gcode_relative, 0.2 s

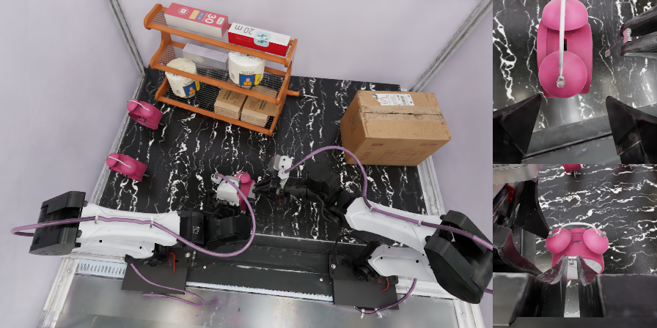R 181 27 158, 19 96 -23, 98 -20 -2, 10. L 137 80 96, 78 -28 -56, -21 -96 20, 85. Camera -114 46 882, 45 2 -89, 7 -100 1

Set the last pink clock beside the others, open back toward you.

T1 G91 G1 X0.0 Y-0.2 Z-0.7 A0.1 B0.1 C-0.1 S0.0
T2 G91 G1 X4.2 Y-1.6 Z-3.3 A0.1 B0.0 C0.0 S86.1
